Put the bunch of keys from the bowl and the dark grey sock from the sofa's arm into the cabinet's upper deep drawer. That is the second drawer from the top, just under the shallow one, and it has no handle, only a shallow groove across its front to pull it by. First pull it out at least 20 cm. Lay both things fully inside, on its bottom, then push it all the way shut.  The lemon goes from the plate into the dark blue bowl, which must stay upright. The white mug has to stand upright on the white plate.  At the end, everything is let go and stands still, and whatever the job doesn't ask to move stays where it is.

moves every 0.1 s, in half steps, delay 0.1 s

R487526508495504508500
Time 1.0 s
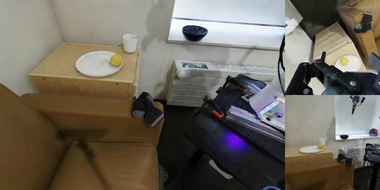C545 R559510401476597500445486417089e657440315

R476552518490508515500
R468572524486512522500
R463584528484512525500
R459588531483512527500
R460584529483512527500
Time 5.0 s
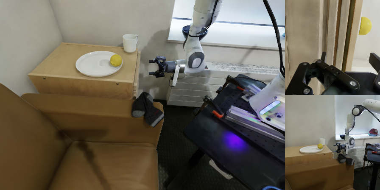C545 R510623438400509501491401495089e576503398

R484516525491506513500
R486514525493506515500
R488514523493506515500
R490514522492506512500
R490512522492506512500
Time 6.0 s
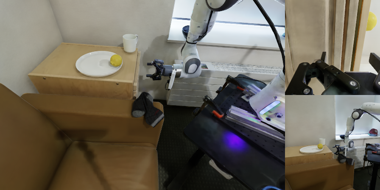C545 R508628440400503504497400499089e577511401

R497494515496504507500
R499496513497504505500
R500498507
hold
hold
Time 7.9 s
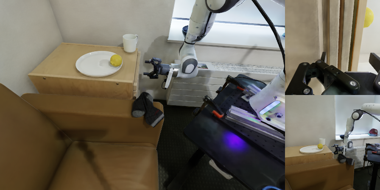C545 R503625442400497504503400500089e578513401

R477514499500496493500
R477516499500496493500
R477514499500496493500
R477514499500496493500
R479516499502496494500
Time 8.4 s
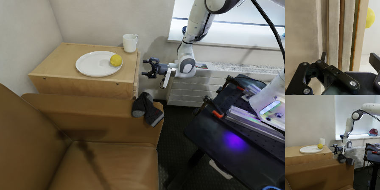C545 R500625442400497503503400501089e577514400

R478516498502498494500
R478516498500498493500
R478516498500498493500
R477514499500498493500
R476514501502500494500
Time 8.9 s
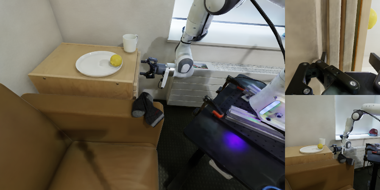C545 R497625442400497502503400501089e576515400

R478514500502500494500
R477514499502500494500
R477516499500500493500
R478516500500500493500
R477514499500498493500
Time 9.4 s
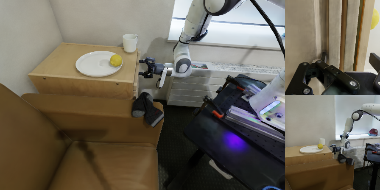C545 R494626442400497502503400501089e576515399

R472514499502498494500
R500500500500500500500
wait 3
R496494500
R493488500
R493480500
R493474500
R493462500
R493450500
R491440499
R491434496
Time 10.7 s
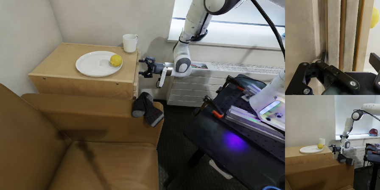C545 R494624443400497503503400501089e576514399

R495438492
R500432493
R510432492
R519432493
R537432491
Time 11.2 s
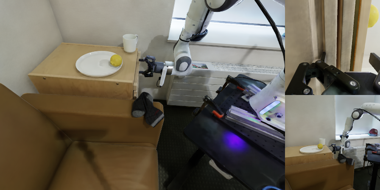C545 R495624444400500504501400501089e576512400

R553432492
R576432490502496504500
R595432490504494505500
R599432490504494505500
R605430492504496505500
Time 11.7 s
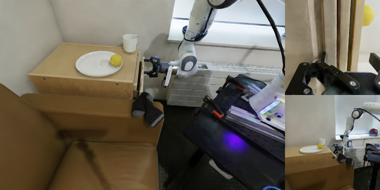C545 R506624443400501504499400503089e579510402

R605430492506496506500
R600430493506496506500
R601430494506496506500
R603430495507496504500
R599430495507498504500
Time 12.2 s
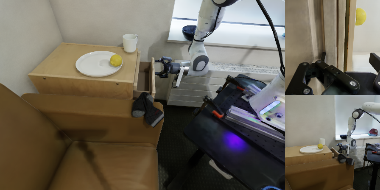C545 R523624442400502503498400503089e584508405

R602430497507498504500
R604430498506498506500
R601430499506498506500
R593430500506498506500
R585430500507498507500
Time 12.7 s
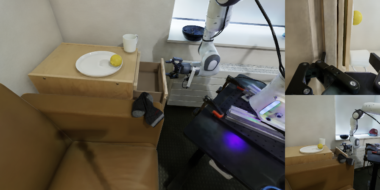C545 R540624441400504502496400503089e590507409

R571436501506498509500
R560442503506498509500
R543458504505498510500
R533468505505498510500
R526478505506498509500
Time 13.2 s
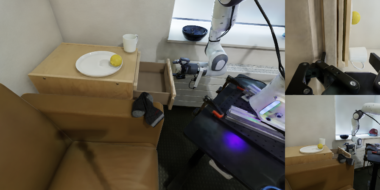C545 R549624441400503503497400503089e594508411

R519482503507496507500
R517490504507496507500
R514496504507496504500
R514502504507496504500
R512508500506496502500
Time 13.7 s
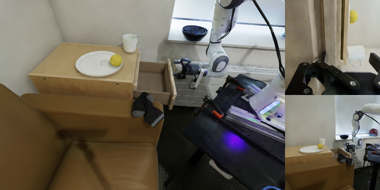C545 R550624442400500504500400503089e595510411

R508514495506494502500
R505516492504494500500
R504512491504494500500
R504506491504494500500
R505502492504496500500
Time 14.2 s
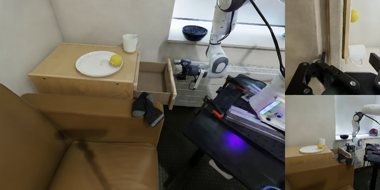C545 R551626442400500504500400503089e596512412

R504498493504496500500
R504498493504496500500
R504498493504496500500
R504498493504496500500
R504498493
R502498497
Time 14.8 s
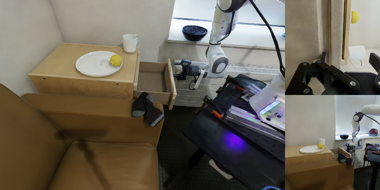C545 R552626442400500502500400501089e597513412

hold
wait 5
R513502499
R524504499
R536502500
R543502499
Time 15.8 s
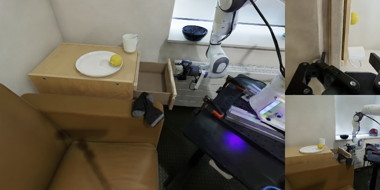C545 R553626441400500502500400501089e598512412

R537478495495496485500
R523456491490492467500
R509430487484490454500
R497410486481488445500
R487400480480490439500
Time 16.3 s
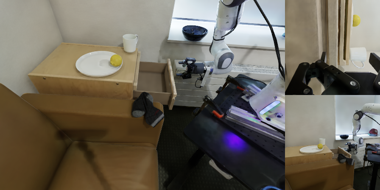C545 R558622441401514496486401504089e595502409

R487400472478492438500
R486410460478496438500
R484418451480498439500
R476430442484500440500
R471438434487502439500
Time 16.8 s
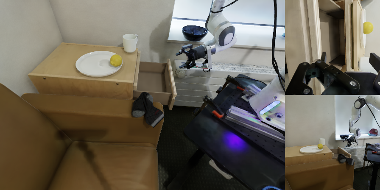C545 R554609437413547484451413510089e585474393

R462448426490504439500
R457454420491506440500
R454460416492506442500
R456462414492506442500
R457466415495506445500
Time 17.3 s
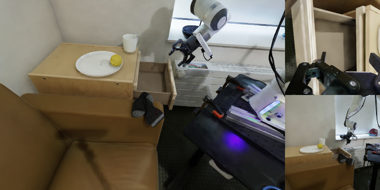C545 R544603424438575478422438510089e580457370

R459468419499508447500
R458472421503510452500
R458476421508512455500
R458480421511512457500
R457482420513512458500
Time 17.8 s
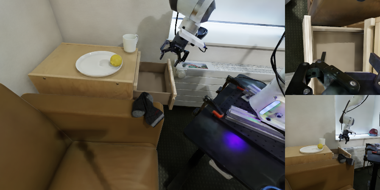C545 R533600411465592480406466507089e579451353

R455486419512512460500
R453488417512514463500
R455490426513514465500
R454492432515514474500
R450496437515514481500
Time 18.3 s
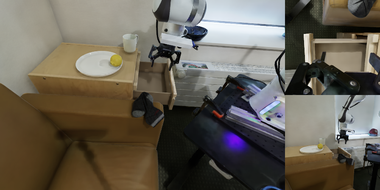C545 R522599394488598487401489506089e577450340

R450502441514512485500
R451506447515512488500
R454508456515512488500
R461510465514512490500
R467508474513510492500
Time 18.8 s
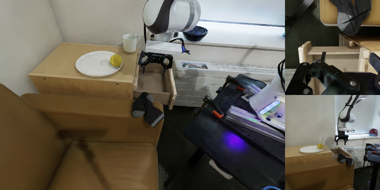C545 R513599381495600493400496507089e575451331

R473508480512510493500
R482504488508510495500
R485502490508510495500
R488502492507510497500
R487500491505510496500
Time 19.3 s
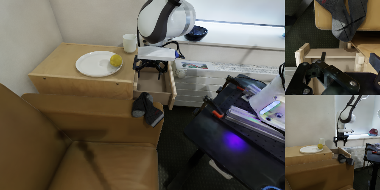C545 R509600378498600497400498507089e573454326

R488500490505510496500
R487500487505510496500
R488502485505510496500
R492500490502510497500
R497500493502508497500
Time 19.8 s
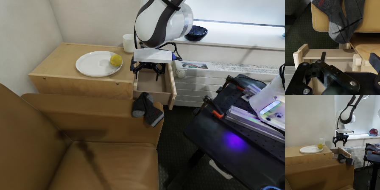C545 R506601375499600499400499507089e573455324

R501498498501508498500
R503498499501510498500
R501498498501510498500
R501498498501510498500
R502498497501506498500
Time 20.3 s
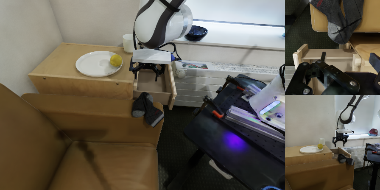C545 R506601376499600500400499509089e572455323

hold
hold
hold
hold
hold
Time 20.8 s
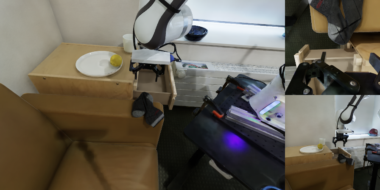C545 R506601375500600501401500511089e572456322

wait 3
R501528487498506499500
R505554474498510499500
R505564470499512502500
R500578478501510503500
R493580493502506504500
R489578502501504506500
R487572508501502506500
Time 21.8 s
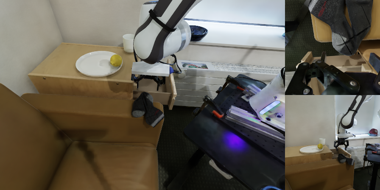C545 R509613370503600499401503516089e567462320

R485562509501500506500
R484554506501498506500
R481544497502498508500
R480536490502498508500
R483526482502498508500
